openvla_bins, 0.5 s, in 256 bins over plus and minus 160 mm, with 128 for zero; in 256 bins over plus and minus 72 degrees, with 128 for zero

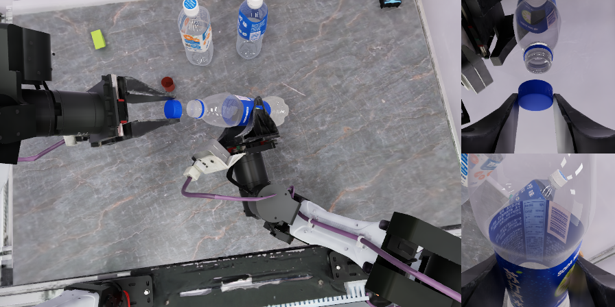R 29 -88 559, -26 -96 4, 67 -21 -71, 48. L -95 -64 438, 72 -8 69, -11 -99 0, 29. Camera 726, 0 -18 -98

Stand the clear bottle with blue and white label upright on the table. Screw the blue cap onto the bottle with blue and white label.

128 128 129 128 128 128 101 136 124 139 128 128 127 66
